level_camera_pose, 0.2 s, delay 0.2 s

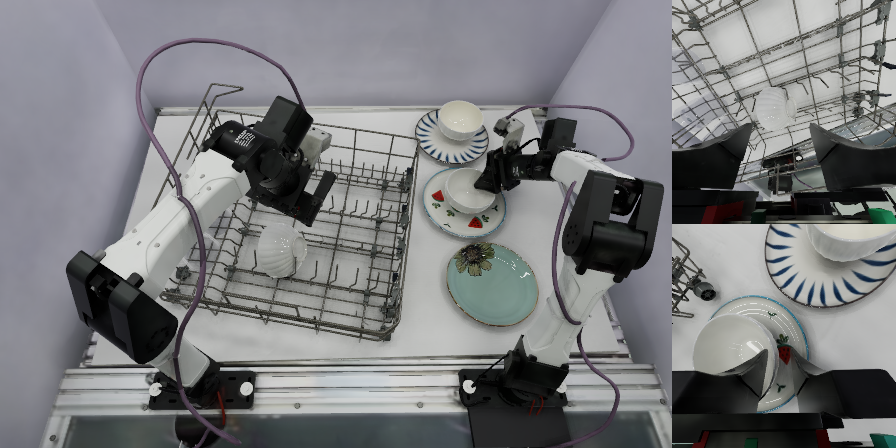R 367 805 592, -56 64 53, 78 19 59, 36. L -88 642 405, 18 92 36, 88 1 -47, 88. Camera 856, 0 87 50, 100 0 0
R592701398444564553578519559036 L478660351518592536588501453088

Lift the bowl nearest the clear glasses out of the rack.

R594686396445564553579519559036 L471666347527595516593478470088
